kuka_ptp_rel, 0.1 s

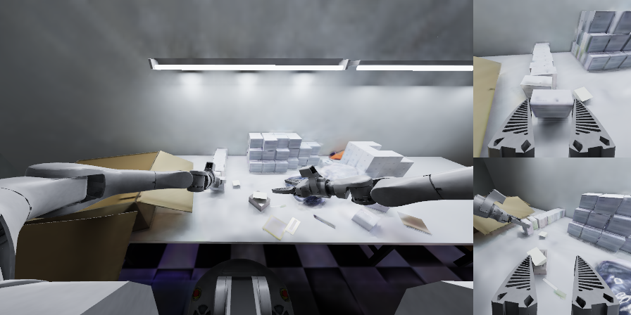R joints 46 -74 -162 -107 77 14 5, 440 -215 151, 64 54 -54, 64 -77 0, 107. L joints 3 50 99 -98 -98 7 42, 561 152 84, 76 -10 -64, -13 -99 -1, 107. Base. Camera -118 25 654, 86 0 -50, 0 -100 0

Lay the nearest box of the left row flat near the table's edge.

R: GRIP(108.3)
L: PTP_REL {A1 -1.48, A2 1.76, A3 0.86, A4 -3.21, A5 1.20, A6 2.49, A7 0.93}
L: GRIP(100.1)
